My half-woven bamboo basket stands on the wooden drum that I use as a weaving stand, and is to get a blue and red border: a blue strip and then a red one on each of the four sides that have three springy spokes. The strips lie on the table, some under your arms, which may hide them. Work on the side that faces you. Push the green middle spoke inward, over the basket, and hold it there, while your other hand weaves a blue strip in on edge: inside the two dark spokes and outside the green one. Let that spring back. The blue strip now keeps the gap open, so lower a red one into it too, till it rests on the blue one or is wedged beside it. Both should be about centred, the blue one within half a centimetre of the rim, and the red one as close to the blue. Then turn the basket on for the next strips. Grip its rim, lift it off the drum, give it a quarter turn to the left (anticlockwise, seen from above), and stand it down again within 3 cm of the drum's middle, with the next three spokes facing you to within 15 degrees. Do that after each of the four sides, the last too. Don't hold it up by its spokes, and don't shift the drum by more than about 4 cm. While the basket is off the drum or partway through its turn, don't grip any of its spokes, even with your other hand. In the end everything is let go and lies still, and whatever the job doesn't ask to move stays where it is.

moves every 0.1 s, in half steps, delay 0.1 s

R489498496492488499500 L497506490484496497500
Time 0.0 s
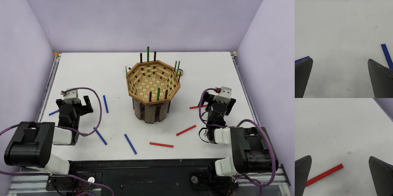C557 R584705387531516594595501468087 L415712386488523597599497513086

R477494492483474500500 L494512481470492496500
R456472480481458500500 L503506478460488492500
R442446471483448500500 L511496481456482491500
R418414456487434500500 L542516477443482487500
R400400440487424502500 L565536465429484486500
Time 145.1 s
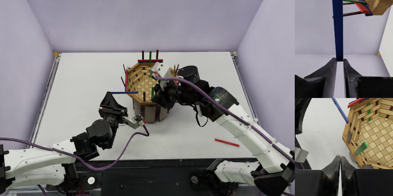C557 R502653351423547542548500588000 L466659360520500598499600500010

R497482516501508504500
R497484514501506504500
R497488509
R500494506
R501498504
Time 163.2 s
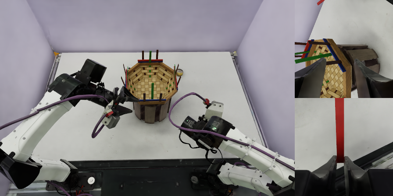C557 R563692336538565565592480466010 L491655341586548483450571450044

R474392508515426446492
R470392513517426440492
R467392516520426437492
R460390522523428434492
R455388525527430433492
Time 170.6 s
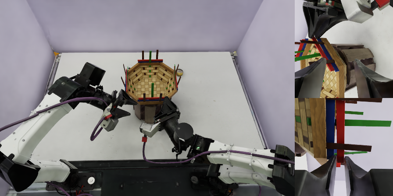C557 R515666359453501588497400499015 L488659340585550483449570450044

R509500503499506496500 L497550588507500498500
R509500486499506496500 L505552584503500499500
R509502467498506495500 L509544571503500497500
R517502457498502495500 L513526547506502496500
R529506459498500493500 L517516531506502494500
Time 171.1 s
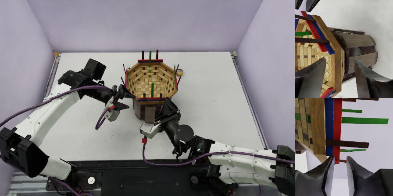C557 R515666356453501588496400499018 L487669354584552486449569448044

R553514482496502492500 L521518526504502495500
R564522499495502490500 L523522525
R584522521495504490500 L522524522
R599522539494504492500 L519524519
R611518551494506492500 L515516512
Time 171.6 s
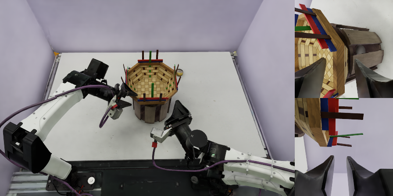C557 R528664354456499590498400498018 L488672358585551488450571450044

R610516555496504494500 L512510508
R611512560496506492500 L511506506
R612514562496506492500 L509508503
R618508562498508493506 L509508503
R622502564500510494506 L510508501
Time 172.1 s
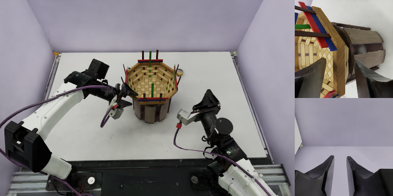C557 R560662366478497598499400496018 L489672359586550488451572450044

R619500565499510496510 L508508501
R619492565503512497506 L507504498
R607476558508510496508
R597456551515510495505
R580440543517506493500
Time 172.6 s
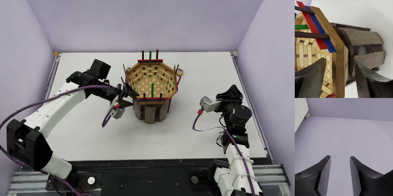C557 R590672378499507600500400507030 L490674360585550488451571450044

R572440536518504491500
R555440524516502491500
R540450518513500492500
R519456511511498493500
R507458509511496493500
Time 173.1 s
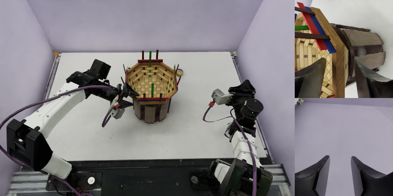C557 R603671383506506600500400506032 L490673359586550487451571450044

R502462507508496494500
R502462507508496494500
R504464508508496494500
R504466506508498494500
R502472505506498496500
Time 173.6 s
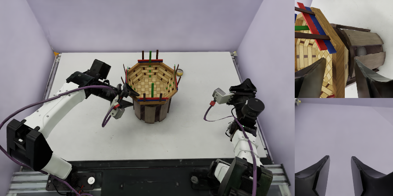C557 R604668384505504600499400504032 L490673359586550487451571450044

R501482503
R499492502
hold
R501506498
R501506498
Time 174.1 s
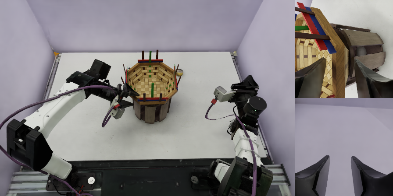C557 R604665384504501600497400501032 L490673359586550487451571450044

R501506498
R500506500
R500506500
R501506498
R501506498
R500506500
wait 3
L506504506
L514508513498496499500
L518512515
L520514515
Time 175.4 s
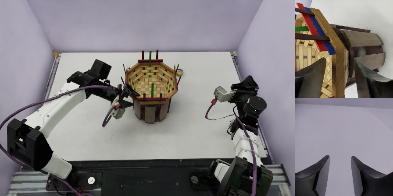C557 R604665384504501600497400502032 L491674359586550487451571449044

L512510513
L508506513
L502504513504496501492
L502502513504498501492
L500504511502498501489
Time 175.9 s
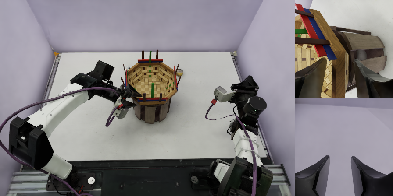C557 R604665384504501600497400502032 L493675360586549486452571448040

L500504511502498501495
L500502511504498501490
L499500508504498501493
L498500506502498501489
L498502506501498503493
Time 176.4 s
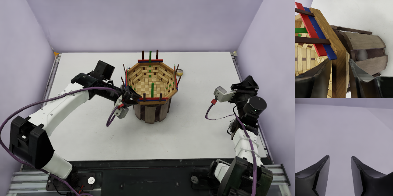C557 R604665384504501600497400502032 L493676361586549487452571449025

L499502504501498503495
hold
hold
hold
L498498499500500500494
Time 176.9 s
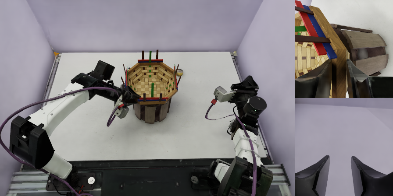C557 R604665384504502600497400502032 L493676361586549488452571449020

L498498499500500500494
L498498499500500500494
L498498499500500500504
hold
L498498499500500500490
L498498499
L501498498
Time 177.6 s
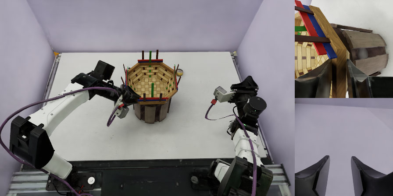C557 R604666384504502600497400502032 L493676361586550488452571449019

L500498500
hold
L497482501496496501490
L496466505492492504490
L501452515492476504490
L507446523494462504490
L524444523502446501490
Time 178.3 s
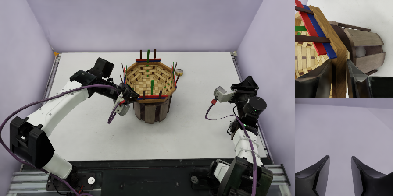C557 R604665384504502600497400502032 L493674362585552490453567443019

L533438520508430496490
L543440517513420494490
L550442522517416487490
L555442532520416486490
L556444541521414482490
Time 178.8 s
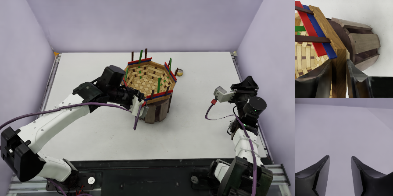C557 R604665384504502600497400502032 L500671358579559517469562428019

L554442546523414483490
L557444549524414481490
L561444555524416481490
L561438557524416479490
L554438559522416480490
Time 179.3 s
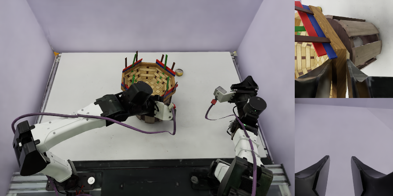C557 R604665384504502600497400502032 L511673358563561548496565424019

L550440558522416480490
L542446557520418484490
L536458555519418488490
L530472553516424491490
L525484551515428493490
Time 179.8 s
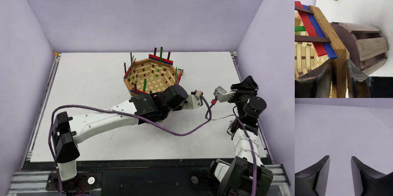C557 R604665384504502600497400502032 L525670366539556573528568433019

L514498545515440495490
L508506539513448498490
L502504530513462500490
L502494524513472500490
L493484514513482500490
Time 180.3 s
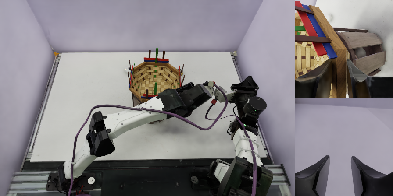C557 R604665384504502600497400502032 L532675373518554582547569444019

L488482509513486500490
L487482508512490502490
L487482508512490502490
L489482507512492502490
L489482507512492502490
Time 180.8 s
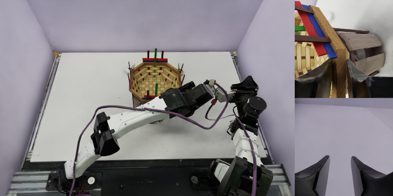C557 R604665384504502600497400502032 L533675374515554583549569446019

L491482507510492501490
L494484506510494501490
L496488505506496500490
L501490503
L504494501
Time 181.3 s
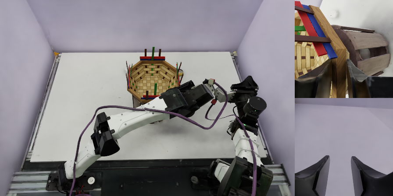C557 R604665384504502600497400502032 L531673375512550586550571451019

L504494501
L504496499
L504498501
hold
hold
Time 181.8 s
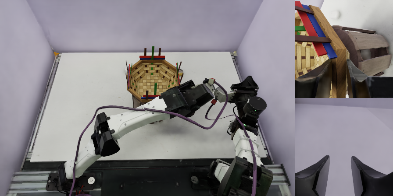C557 R604665384504502600497400502032 L531672375512550586551571452019

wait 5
L504506501
L504510501501500496490
L504516501
L500524500
L492514497498500499490
L491506497
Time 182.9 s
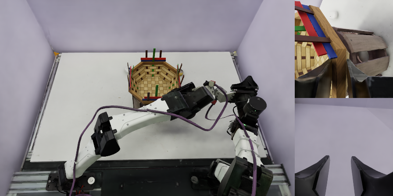C557 R604665384504502600497400502032 L532676375511549586550572453019

L491506497
L491506497
L491506497494500498507
L491508497
L491508497494500498514
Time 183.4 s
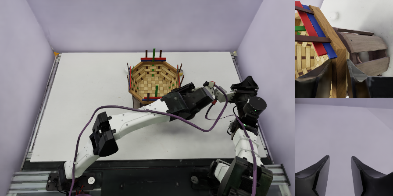C557 R604666384504502600497400502032 L532676375512548587551572453019

L491508497
L493506495494500498510
L498498495
L500492494498502495500
L500492494
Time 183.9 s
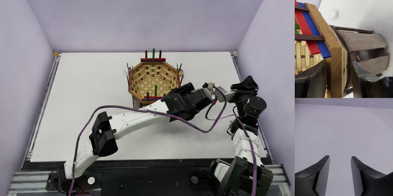C557 R604666384504502600497400502032 L532678375511549586549573452032

L498494495
L498498499498500499512
L498504499499500504512
L505492491498506506510
L510476482500512506500
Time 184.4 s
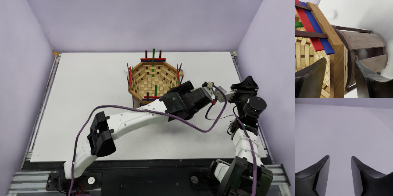C557 R604666384504502600497400502032 L531677374513550585550571451043

L513458475501512504500
L515446469503510503500
L508446452504504499500
L501466443504498499500
L492506419502492507500
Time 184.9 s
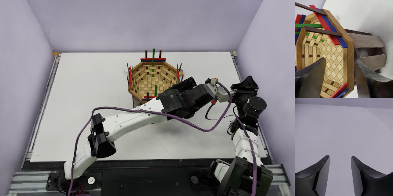C557 R604666384504502600497400502032 L533667369519549585552569449044

L483514403502486505500
L474514400503484503500
L464512403506484502500
L437510431505482504500
L416508460507480505500
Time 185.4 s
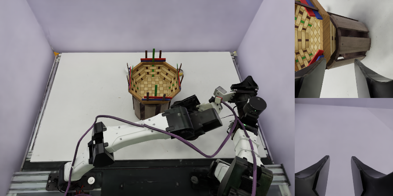C557 R604666384504502600497400502032 L533670350516551584552568448044

L414504474507480505500
L422500475509482505500
L449496476509488505500
L468500476509492510500
L483502483509496510500
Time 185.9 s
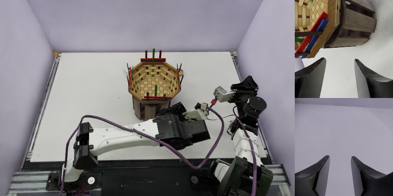C557 R604666384504502600497400502032 L520671344509552585556568452044

L487502494509496510500
L489500502509496510500
L490498505509498510500
L490498505509498510500
L492498504509498510500
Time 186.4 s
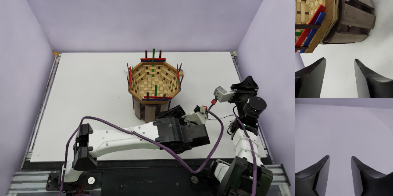C557 R604666384504502600497400502032 L519672342508552585556568453044

L492498504507498509500
L496500501506500506500
hold
L503506499
L504506499
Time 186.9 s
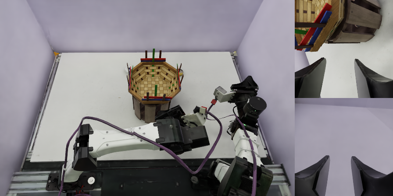C557 R604666384504502600497400502032 L517671342506549587554572456044

L504504501
L504504501
L504504501
L504504501
L504504501
L504502501
hold
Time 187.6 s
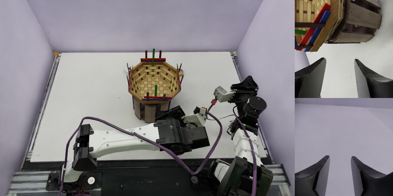C557 R604666384504502600497400502032 L518671342506549587554572456044

hold
hold
R484518499482494509500
R465538498466486520500
R442530497450478527500
R420502498446472532500
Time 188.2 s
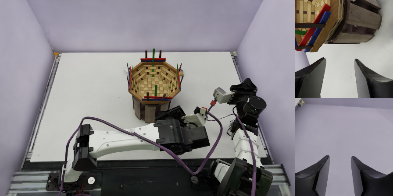C557 R603670384503511599502401511032 L518671342506549587554572456044

R404484496444466533500
R397490492439466536500
R396506483434466538500
R395518478429466541500
R396522470429466541500
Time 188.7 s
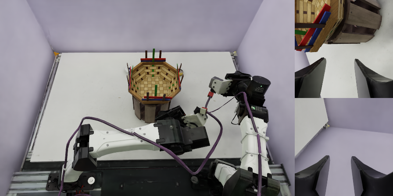C557 R588662386482535592512408538032 L518671342506549587554572456044

R395514461431466540500
R393510454436466539500
R393506448438466538500
R391506441438466538495
R393504435438468538495
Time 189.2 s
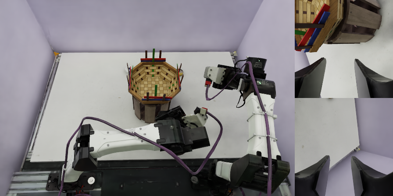C557 R572661385458558570517430569031 L518671342506549587554572456044

R391500430438468538493
R391498424440468538500
R392496422440470538494
R392494422443470537500
R399492425448474535500
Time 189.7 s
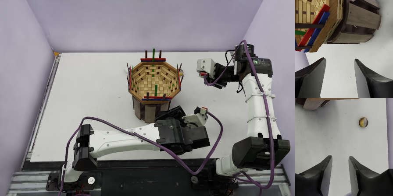C557 R556662378438567541513457589023 L518671342507549587554572456044

R405490427450476533500
R409490426455478531500
R411488427458480530500
R416490432461482527500
R422490437465484526500
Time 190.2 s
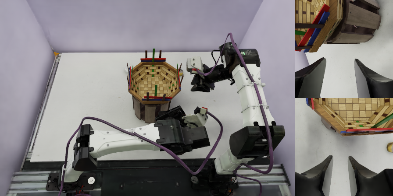C557 R541663370426565516504481598022 L518671342507549587554572456044

R431492448471488522500
R439494456474490521500
R448498461477490517500
R454504467480490514500
R464502475483492513500
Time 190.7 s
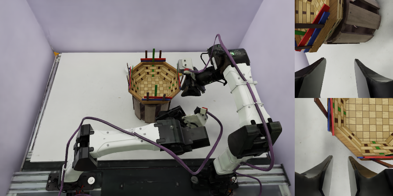C557 R531664364421561504499492600022 L518671342507549587554572456044

R474500478485494512500
R481496481488496511500
R483494481490496509500
R484494480490496509500
R484494480490496509500
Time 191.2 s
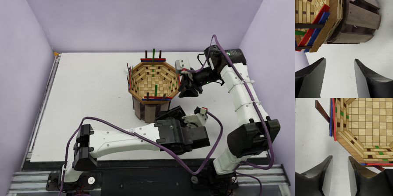C557 R529665363421561501498495600022 L518671342507549587554572456044

R488494481490496509500
R491496484492498506500
R496498488494498504500
R498500493
R499500496
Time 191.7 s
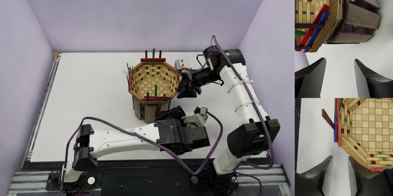C557 R527664362418557498496498600022 L518671342507549587554572456044

hold
hold
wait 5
R494508504501502498500
R489514507
R483522505
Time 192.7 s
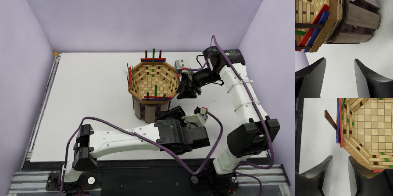C557 R526664361418557497496499600022 L518671342507549587554572456044

R482524504499502497500
R483518505
R487512506
R492508506505502498500
R494506504505502498500
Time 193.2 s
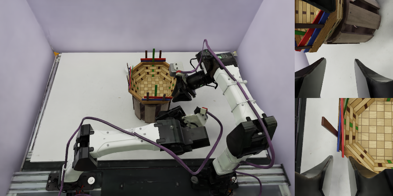C557 R522669360418556494494503600022 L518671342507549587554572456044

R497502503506502496500
R501502503505504498500
R504502501504504495500
R506502500504504495500
R506502500502504494500
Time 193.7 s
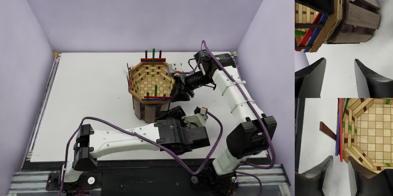C557 R521669361417556494494502600022 L518671342507549587554572456044

R506502500504504495500
R506502500504504495500
R506502500
R506502502
R503502503
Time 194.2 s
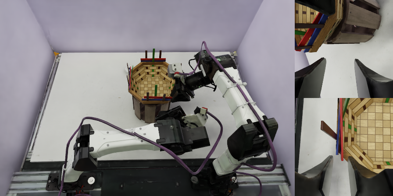C557 R522669360418557496495500600022 L518671342507549587554572456044

hold
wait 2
R501502503500500500495
R502502505500500500495
R501502504500500500491
R501500503498500499494
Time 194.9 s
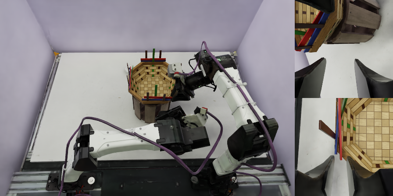C557 R522669361418558497496500600017 L518671342507549587554572456044

R501500503498500499484
R500500500497498501488
R500500500497498501493
hold
hold
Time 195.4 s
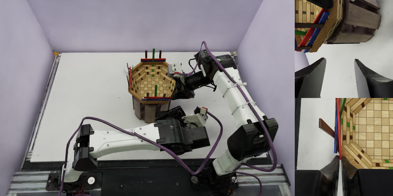C557 R522669361419558497496500600002 L518671342507549587554572456044

R497498503
R499498502499500497499
R502498501498500493499
R503496499500500489499
R503494499500502487499
